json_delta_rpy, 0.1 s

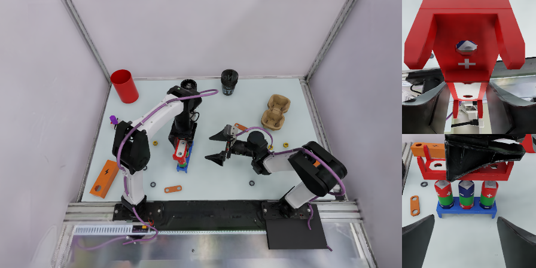R 232 5 151, 21 98 -4, 98 -21 0, 87. L 234 122 153, -16 3 -99, -18 -98 0, 46. Camera -183 30 969, 51 1 -86, 0 -100 -2

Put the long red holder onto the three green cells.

{"right": {"grip": 1.00}, "left": {"position": {"x": -0.2, "y": 0.0, "z": -1.6}, "grip": 0.39}}
